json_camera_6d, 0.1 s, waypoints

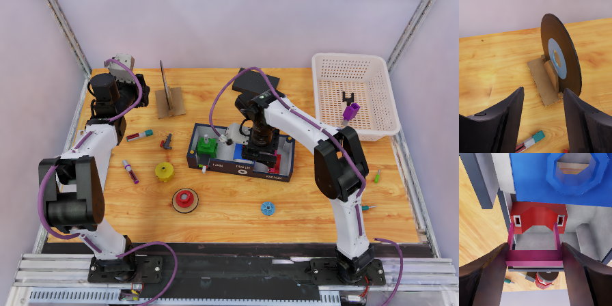R 127 11 1019, 1 52 86, 18 -84 51, 58. L -272 -201 1000, 20 -69 70, 98 15 -12, 44. Camera 974, 0 -50 -87
{"right": {"position": [0.127, 0.011, 1.019], "rotation": [-0.984, -0.146, 0.101, 0.177, -0.844, 0.506], "gripper": 0.058}, "left": {"position": [-0.272, -0.201, 1.000], "rotation": [0.022, -0.710, -0.704, 0.980, 0.153, -0.124], "gripper": 0.044}}

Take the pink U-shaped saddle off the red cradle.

{"right": {"position": [0.147, 0.002, 0.964], "rotation": [-0.959, -0.239, 0.154, 0.284, -0.823, 0.492], "gripper": 0.017}, "left": {"position": [-0.271, -0.201, 0.999], "rotation": [0.014, -0.710, -0.704, 0.980, 0.149, -0.131], "gripper": 0.044}}
